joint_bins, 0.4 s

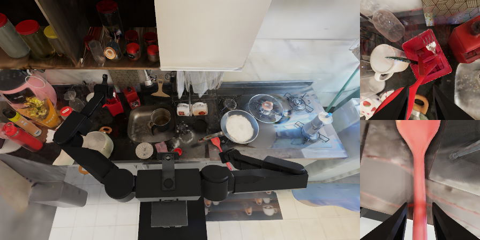R joints -47 87 93 -134 -71 -35 38, 236 -351 38, 31 4 -95, 32 -95 7, 34. L joints 89 -52 -85 78 74 26 -73, 591 402 247, 46 19 -87, 3 -98 -20, 33. Camera -172 -27 1234, 50 -3 -87, -3 -100 2

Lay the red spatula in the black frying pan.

127 128 128 129 126 130 128 0 128 128 128 128 128 128 128 86
